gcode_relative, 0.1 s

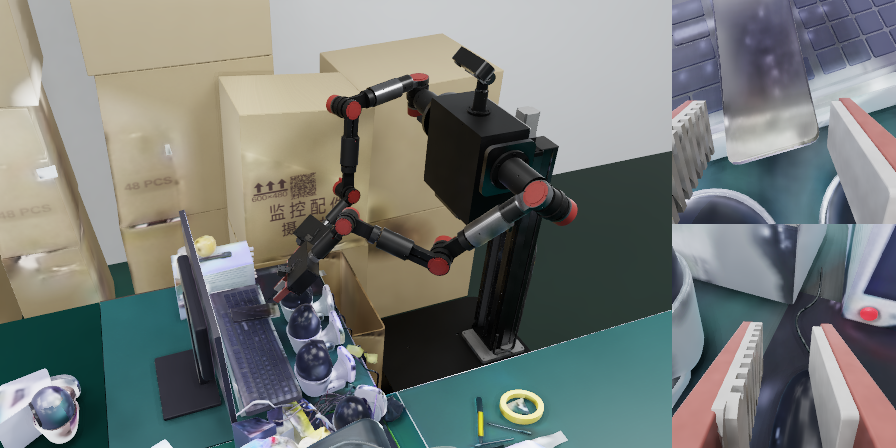R 557 -94 122, 79 24 -56, 28 -96 -1, 17. L 656 100 180, 62 -17 -76, -30 -95 -3, 41. Camera 957 1411 1335, -28 -78 -56, -94 34 0

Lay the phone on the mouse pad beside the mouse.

T1 G91 G1 X0.0 Y0.0 Z0.0 A0.0 B0.0 C0.0 S16.4
T2 G91 G1 X5.9 Y0.0 Z-7.9 A-0.7 B0.3 C2.5 S62.0
